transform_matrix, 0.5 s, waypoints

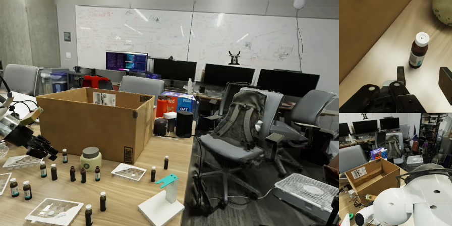R 555 271 46, 45 -56 -70, -78 -62 0, 37. Camera 27 -302 449, 95 17 -27, 20 -97 9
matrix: 0.435 -0.781 0.448 0.555 -0.546 -0.624 -0.559 0.271 0.716 -0.002 -0.698 0.046; gripper: 0.037

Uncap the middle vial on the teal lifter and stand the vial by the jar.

matrix: 0.433 -0.781 0.450 0.572 -0.544 -0.624 -0.560 0.257 0.719 -0.003 -0.695 0.031; gripper: 0.038
